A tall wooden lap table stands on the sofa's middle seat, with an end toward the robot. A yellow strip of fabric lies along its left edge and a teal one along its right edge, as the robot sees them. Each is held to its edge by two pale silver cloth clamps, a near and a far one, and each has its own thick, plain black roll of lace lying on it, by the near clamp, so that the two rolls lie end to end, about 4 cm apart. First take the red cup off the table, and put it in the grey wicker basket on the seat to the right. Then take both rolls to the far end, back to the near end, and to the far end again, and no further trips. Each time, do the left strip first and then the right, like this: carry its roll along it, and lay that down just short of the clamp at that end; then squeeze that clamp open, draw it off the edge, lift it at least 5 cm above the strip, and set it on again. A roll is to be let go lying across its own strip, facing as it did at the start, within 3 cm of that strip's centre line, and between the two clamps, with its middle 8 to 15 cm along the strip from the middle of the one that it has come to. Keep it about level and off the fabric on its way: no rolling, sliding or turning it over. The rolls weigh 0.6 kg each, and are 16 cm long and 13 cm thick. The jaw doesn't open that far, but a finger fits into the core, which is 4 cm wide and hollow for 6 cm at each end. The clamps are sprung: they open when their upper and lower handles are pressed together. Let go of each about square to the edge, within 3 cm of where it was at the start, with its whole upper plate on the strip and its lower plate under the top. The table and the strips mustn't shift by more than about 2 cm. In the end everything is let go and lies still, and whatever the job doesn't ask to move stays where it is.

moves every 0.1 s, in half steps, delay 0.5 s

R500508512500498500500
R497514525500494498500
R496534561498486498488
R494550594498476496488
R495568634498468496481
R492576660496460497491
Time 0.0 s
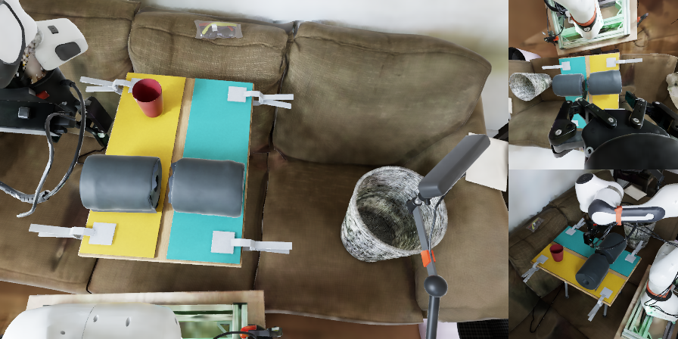C565 R432645327512598487402514513088e445578219

R491582679496456497482
R490584687496454499491
R488584689498452500483
R488584689498452502491
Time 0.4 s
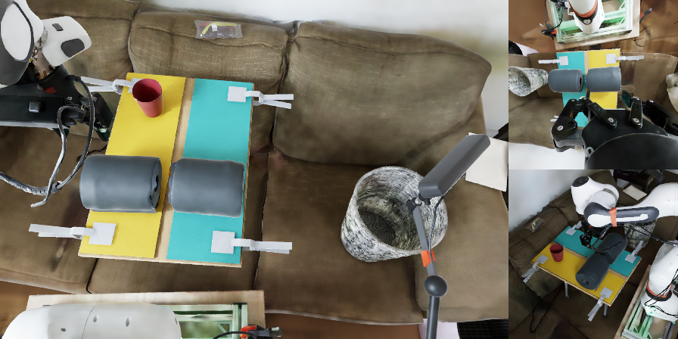C565 R431652337513599489401514506075e445576228

R491582685500454502487
R497584682501454504495
R500578659501460504500
R506574638501466504500
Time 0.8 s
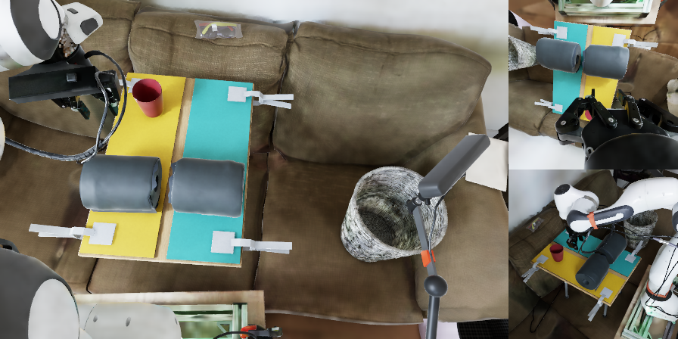C565 R429665361515599492402514484055e444574251

R509558600500476502500
R509542569502484500500
R510520543502490498500
R510504529502492498500
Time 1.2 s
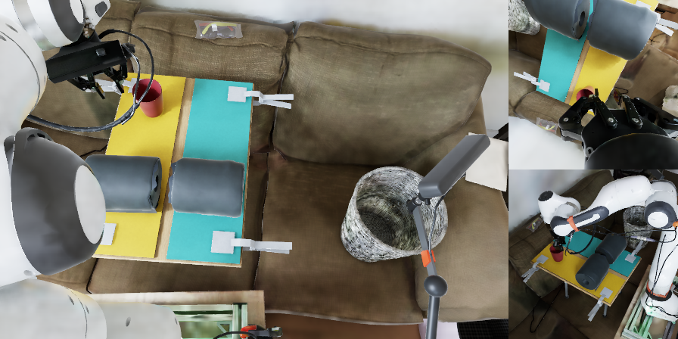C565 R427679384513599496408511463042e444577273

R509494521502494498500
R510492517
R510492515
R510494513
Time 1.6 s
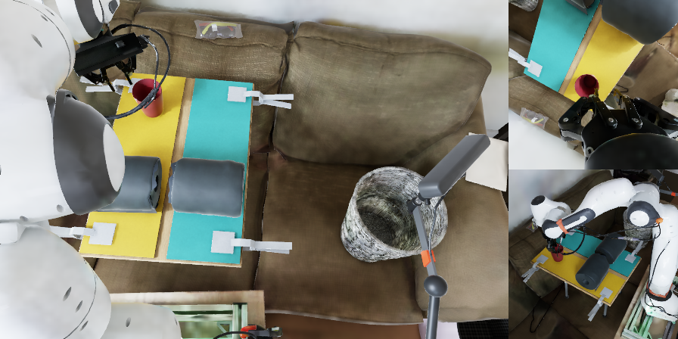C565 R426688395512599496411509455042e444582285

R509496511
R507500507
R504502501
R502502500
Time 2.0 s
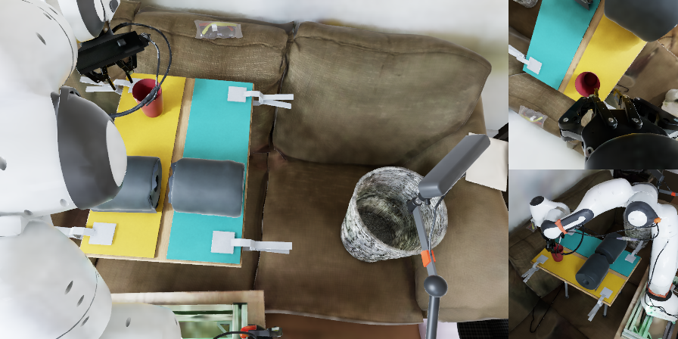C565 R426687396512599497412509454042e444583287

hold
hold
R499498496
R499498496
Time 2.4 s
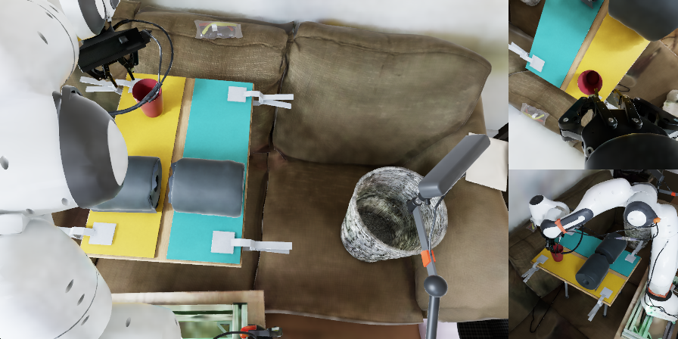C565 R428687398513599498412510453042e444583287

R499498496
R499498496
R499498496
R499498496
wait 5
R502510498
R504522498
R508548497
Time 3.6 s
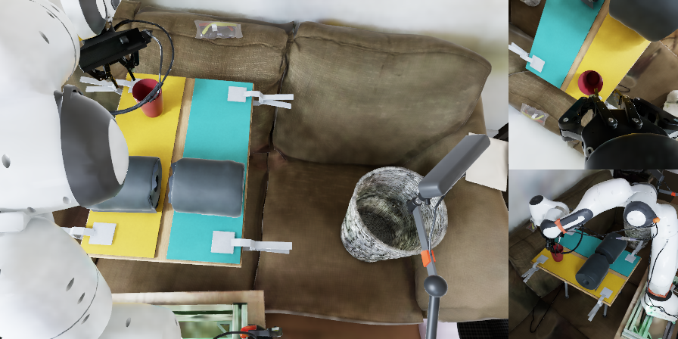C565 R427687397513599497412510453042e444584288

R512572496
R512584500
R513586504
R511576505
R509566505
R509552505
R507542505506504499500
R505530505506504499500
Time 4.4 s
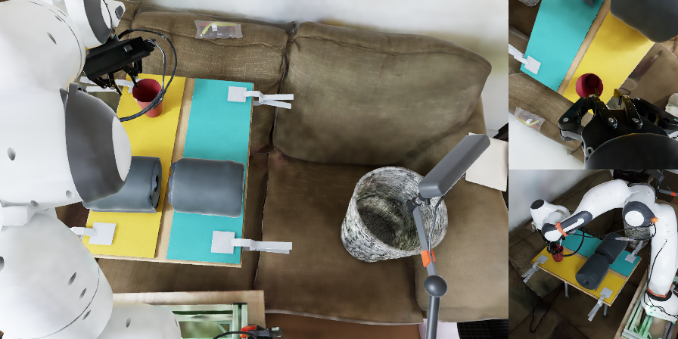C565 R429696396513599495413509452042e444585290

R505520505506504499500
R503516506506504499500
R503514506506504499500
R503514506506504501460
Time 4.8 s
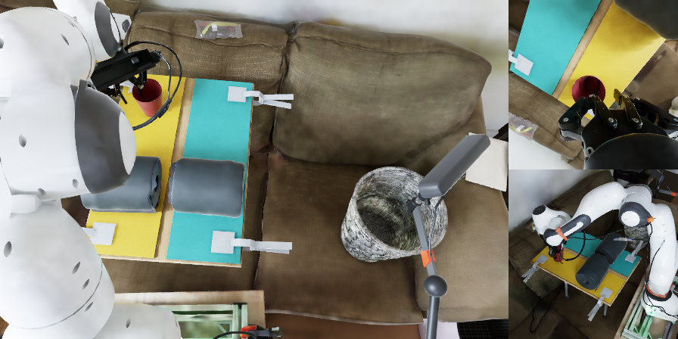C565 R430704396513599495413509451042e445587293

R502514504506504501460
R502512502504504499461
R502508500502504500471
R500504500502502500480
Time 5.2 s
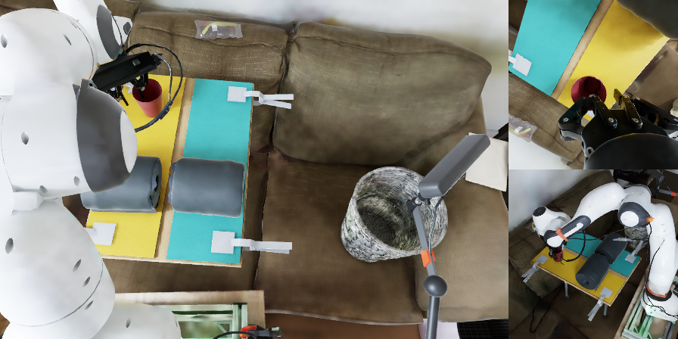C565 R430704396513599495413509451040e445587294

R498500500500500500490
R498490500500500500495
R498478500
R498458500
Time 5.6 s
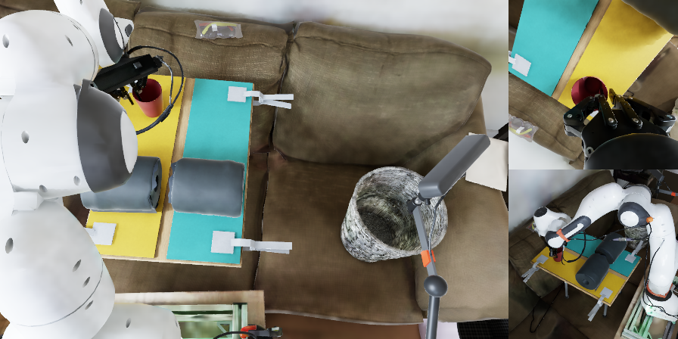C565 R430706397513599497412510453010e445587294

R498436500
R498432498
R499434494
R497452490
R496468488
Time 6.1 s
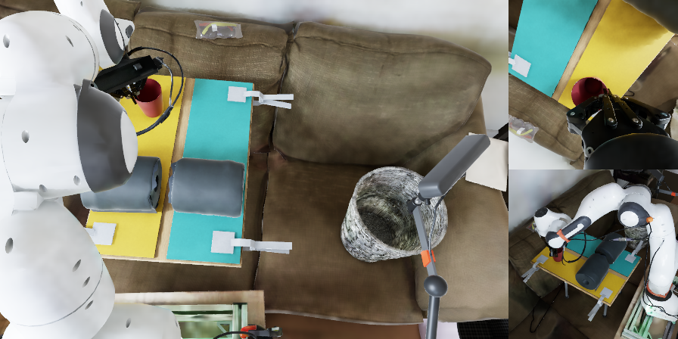C565 R430706397513599497412510453004e445587293

R495480489494498501496
R495484489494498501496
R495484489494498501496
R496484488494500501496
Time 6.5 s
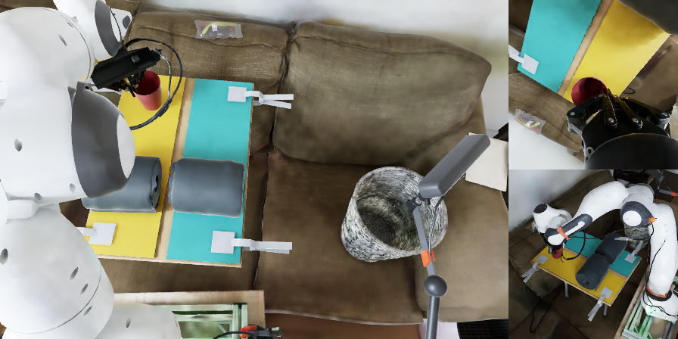C565 R431699398514599500412512454004e445586291

R497484492
R495486495
R496492497
R496498499
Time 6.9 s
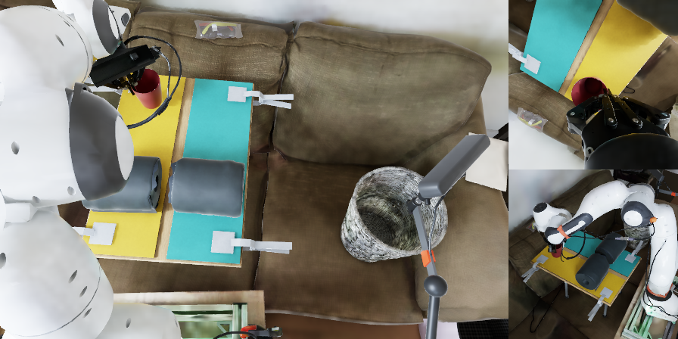C565 R431698398514599499412512454004e445585290

hold
hold
hold
hold
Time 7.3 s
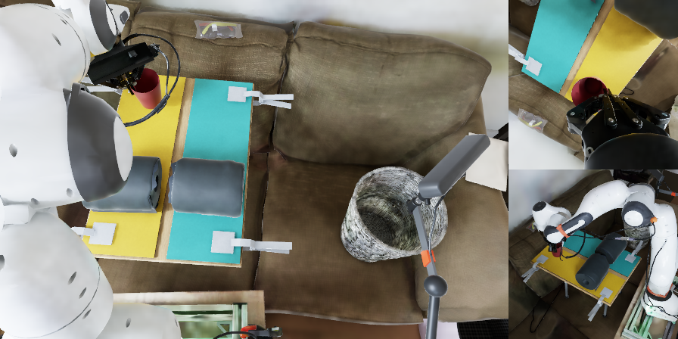C565 R430696397514599498412511454004e445585290

hold
R512496498498500502496
R522488495
R563486486494500501496
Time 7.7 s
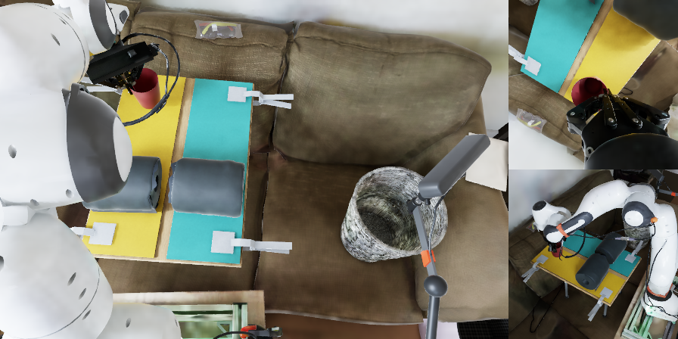C565 R430696397514599497412511453004e445585290

R600484477492502499496
R643492466490504499496
R668500454490506499496
R678510445490506499496
R679514437490506497496
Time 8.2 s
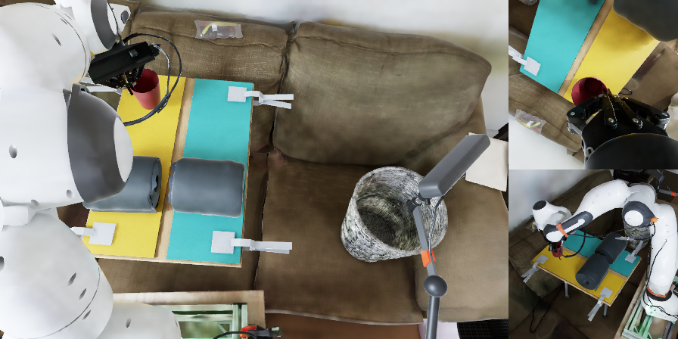C565 R432695396513599496412510453004e446584289

R675516433492506497496
R673516434492504497496
R673516434493504495496
R675516433493504495496
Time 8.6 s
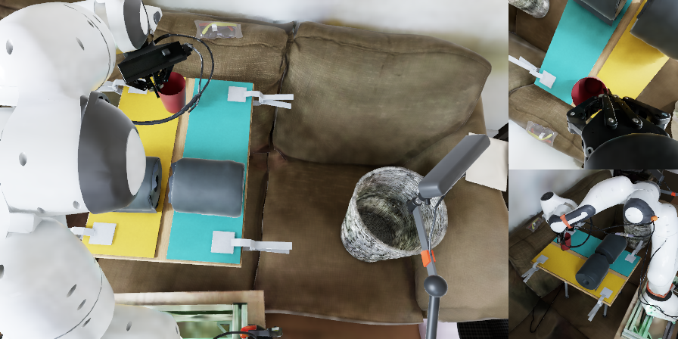C565 R456695392513599490411507455004e450584288

R677518435495502493496
R679520437495502491496
R682522439496502488496
R682528442496500488496
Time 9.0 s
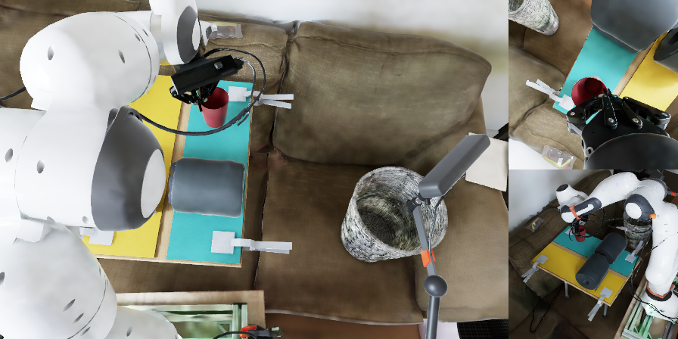C565 R483698384513598484410505457004e456583286

R683532446498500488496
R685532450498500488496
R690532454498500488496
R692532455498498488496
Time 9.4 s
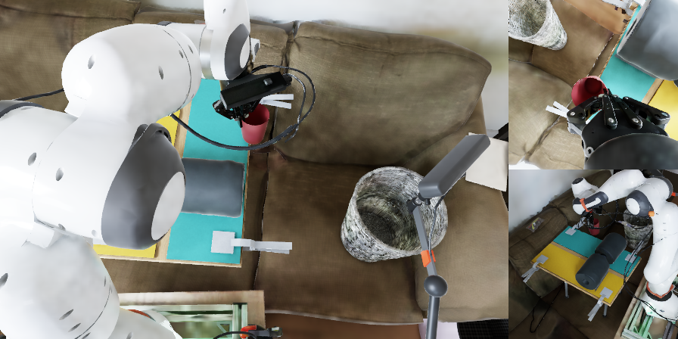C565 R510699373514597479408504460004e462583285

R692534455498498488496
R694536453498498488496
R694542453498496486496
R694548453498496486496
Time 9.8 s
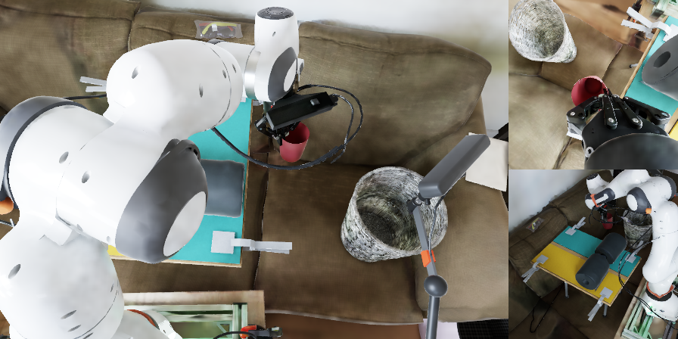C565 R536702362516596477408506462004e469585286

R688560456500494488496
R682570459501494490496
R653576470499494492496
R629580482499494494496
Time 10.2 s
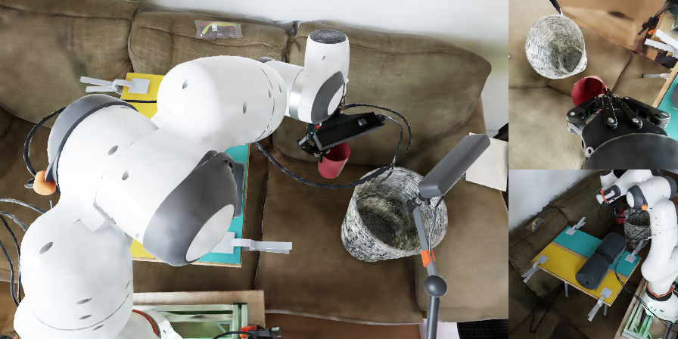C565 R563705352518595476407508463004e478590288

R593572500501494496496
R568562511501494496496
R544542517503496496496
R529526519503496496496
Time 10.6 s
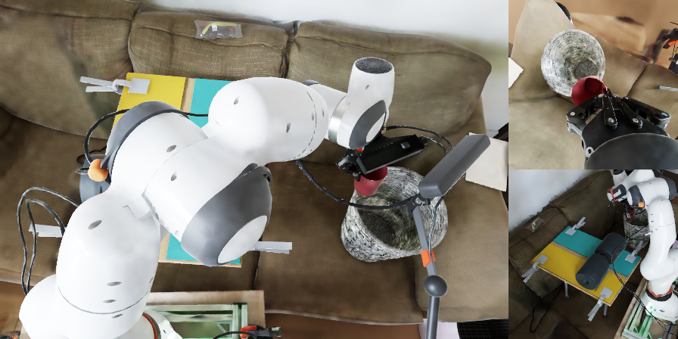C565 R587713342521595476408511462004e488598291

R520514516504498498496
R518510514
R516510512
R513512508
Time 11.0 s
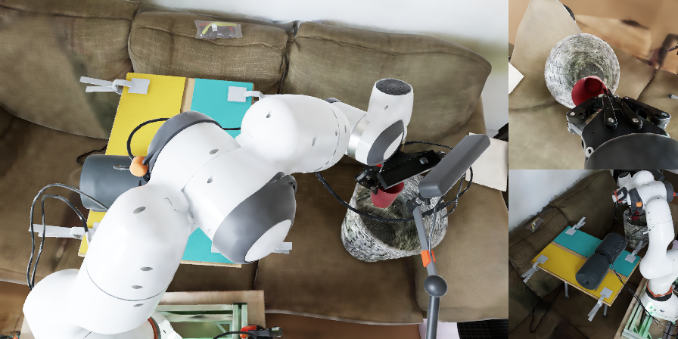C565 R597721340522594475409511461004e495606294

R511512507
R509510507
R505506505
R502502504
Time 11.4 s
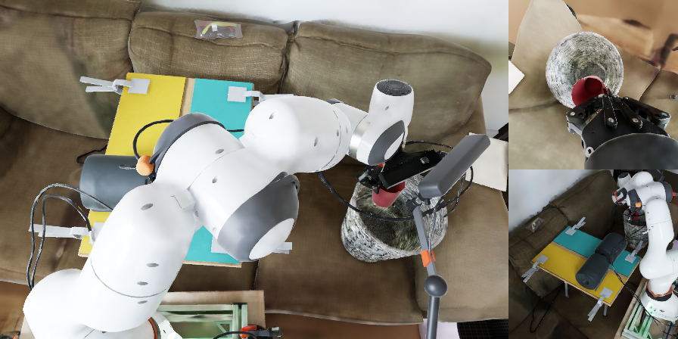C565 R598721341523594475409511460004e496608294

hold
hold
hold
hold
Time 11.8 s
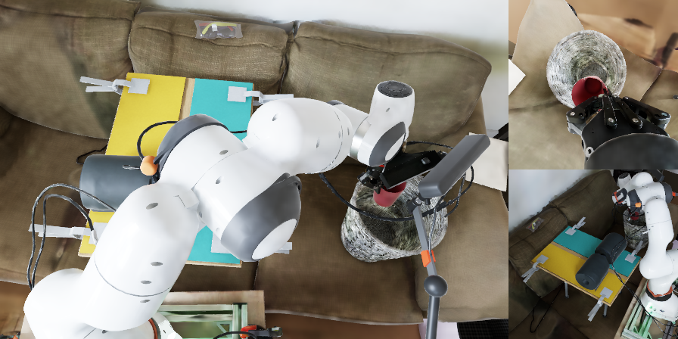C565 R600723342523594476409512460004e497609295

hold
R504512498
R510526497498500500496
R524560495496500501496
R536590495494500503496
R546614494495498505496
R552626493497498504496
R554630493499496506496
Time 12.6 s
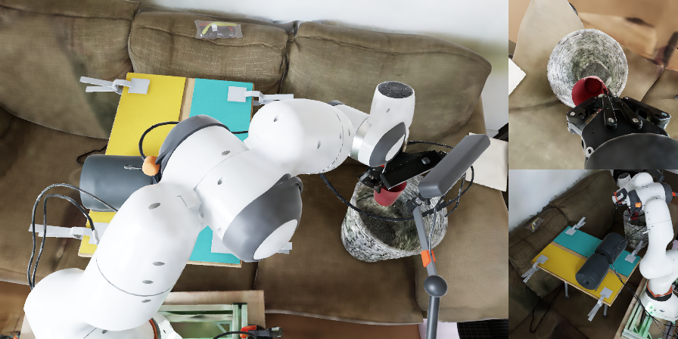C565 R600724342523594476409512460004e498611295

R554628493503494508496
R552626493507492509496
R549624492509490509496
R545624490513488510496
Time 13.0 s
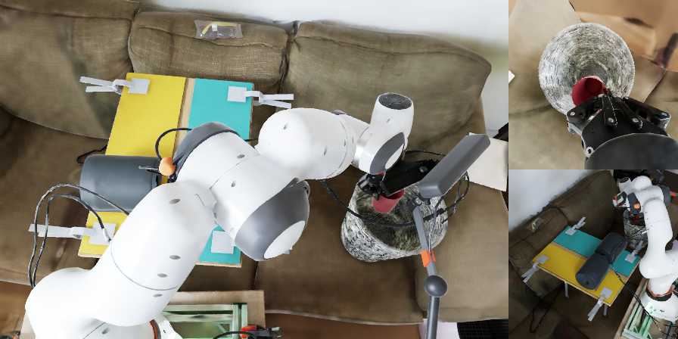C565 R605740339520594474409508459004e504622296

R541624489516486512496
R533618490516486512496
R529610492515488510496
R522596499513490508496
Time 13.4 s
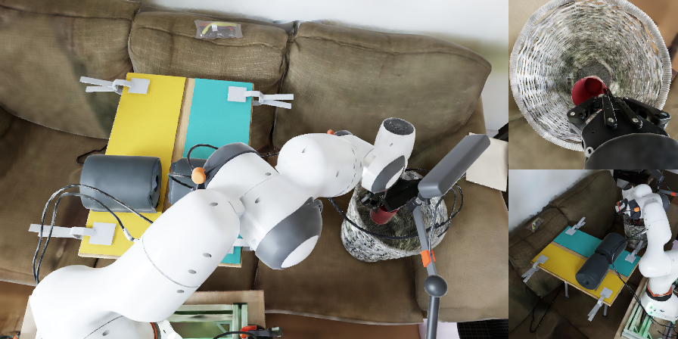C565 R610756337516596477410505457004e511635295

R517584504511490505496
R511568509508492503496
R507556511506494501496
R505542511
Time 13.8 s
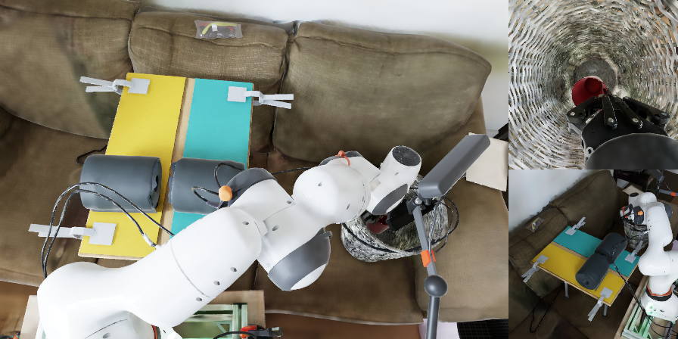C565 R614774333510598485412502452004e517649290

R504532512
R503520510
R501514510
R499508506
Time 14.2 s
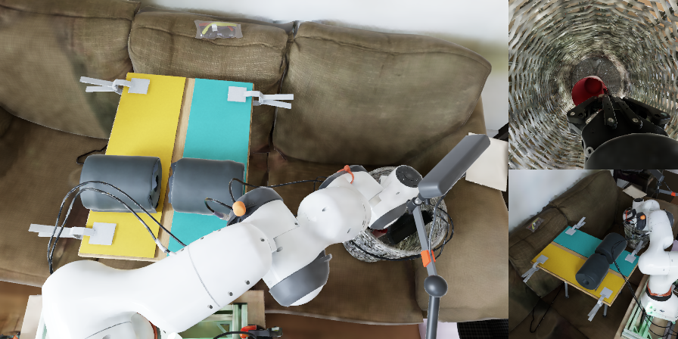C565 R615784332507599491414502449004e520660287

R497506504
R495506505
R493506505
R492506503
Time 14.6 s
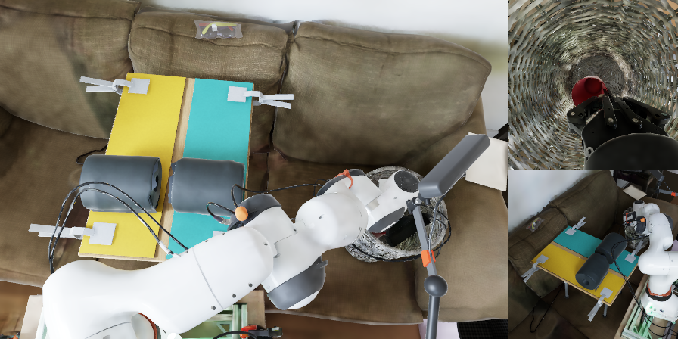C565 R616788332508599492414503449004e520665286

R492506501
R494502501
hold
hold
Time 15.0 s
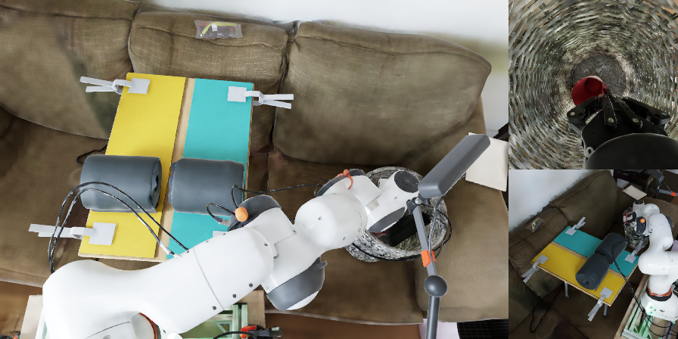C565 R616788333508599493414503448004e519667286

hold
hold
R501500496
R501500496
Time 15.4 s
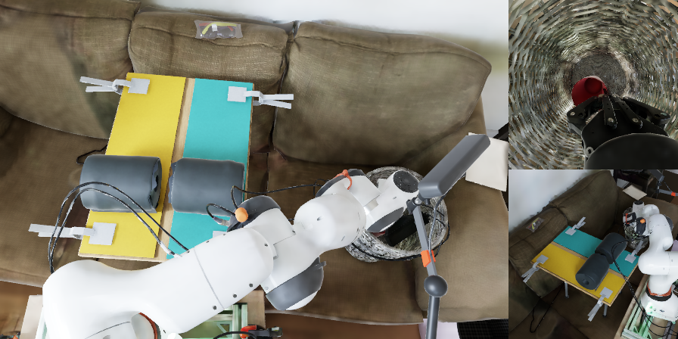C565 R616789333508599492415502448004e519667286

R501500496
hold
hold
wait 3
R500500500500500500522
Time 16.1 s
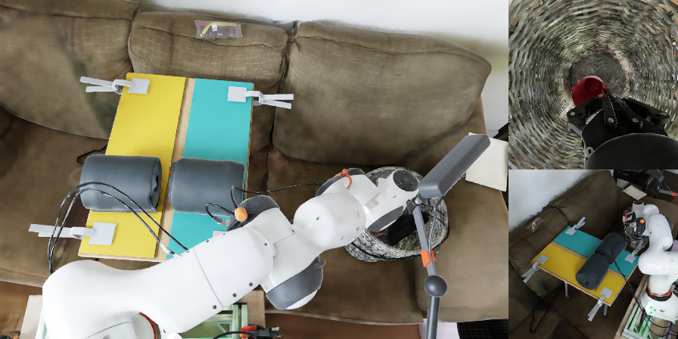C565 R616789333508599492415502448004e519667286

R500498500500500500522
R500500500500500500520
R500500500500500500510
R500484500
R500470502498502498500
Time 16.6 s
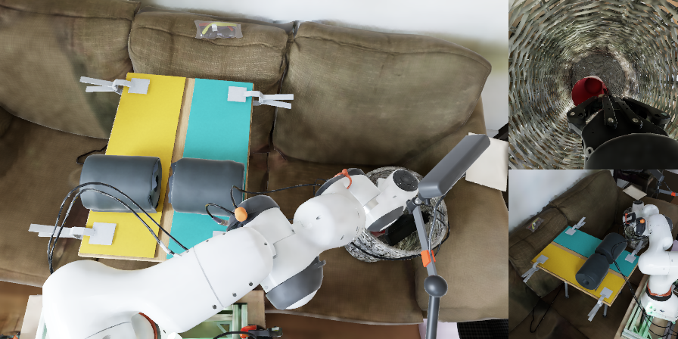C565 R616789333508599491415502448005e519667286

R497428508493506495500
R490390513487510492500
R474354519480516488500
R460332519476518485500
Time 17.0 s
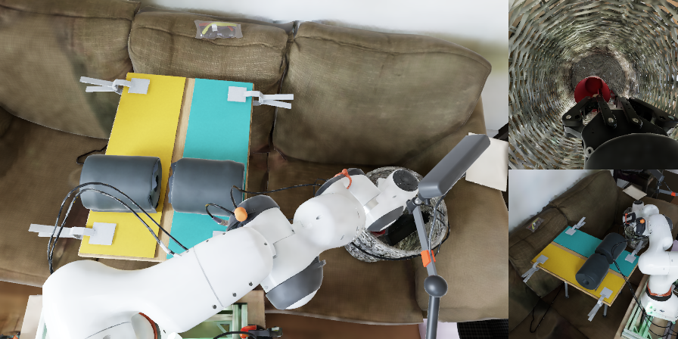C565 R616788333508599491415502448025e519666287

R445324511476518485500
R434324502476518485500
R424328492482516488500
R419332484487514490500
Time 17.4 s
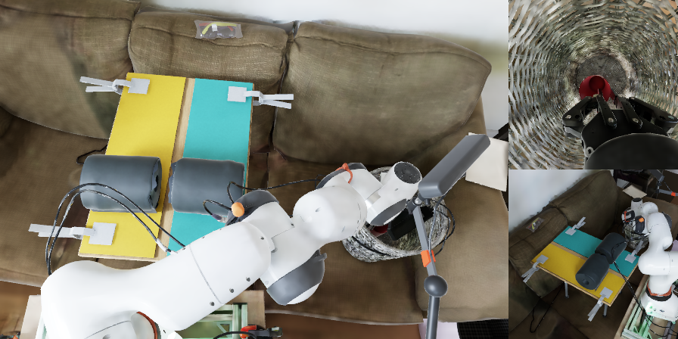C565 R618778337512599488414505450025e517659290

R415334479493510493500
R410336477499508494500
R398346477501504496500
R390356478504502498500
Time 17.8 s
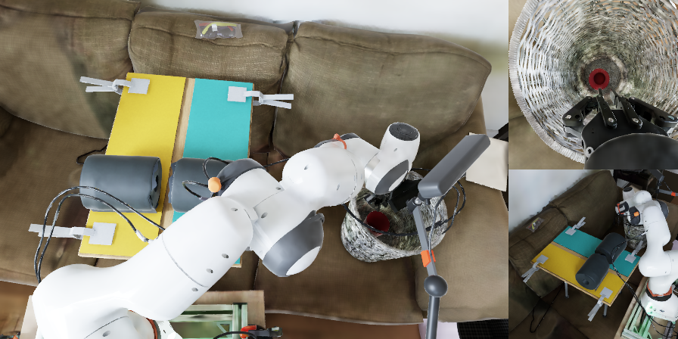C565 R614753344520595478411509456025e511639297

R361376485498504496500
R338392494493508493500
R311410506487510490500
R296422514482512488500
